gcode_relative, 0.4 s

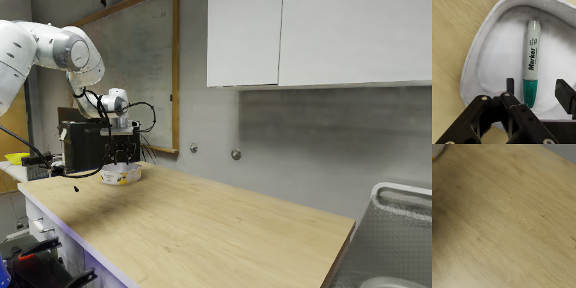R 563 330 85, 1 -2 -100, -73 68 -2, 48. Camera -37 -728 361, 77 62 -15, 63 -78 3

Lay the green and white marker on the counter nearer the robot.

G91 G1 X-0.6 Y0.7 Z-0.1 A0.1 B0.1 C0.1 S47.9
